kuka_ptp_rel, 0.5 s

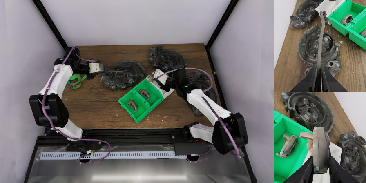R joints 17 68 40 -11 -16 -45, 317 -153 170, 63 49 -60, 77 -47 43, 22. L joints -2 96 79 -50 48 86, 369 170 213, 25 -74 -62, -94 -2 -35, 6. Camera -141 -13 916, 46 -1 -89, -6 -100 -2

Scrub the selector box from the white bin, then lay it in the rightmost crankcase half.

R: PTP_REL {A1 4.24, A2 -3.81, A3 -5.06, A4 8.22, A5 1.52, A6 -9.05}
R: GRIP(0.0)
L: PTP_REL {A1 -12.85, A2 9.71, A3 19.82, A4 -0.08, A5 -4.88, A6 10.68}
L: GRIP(0.0)
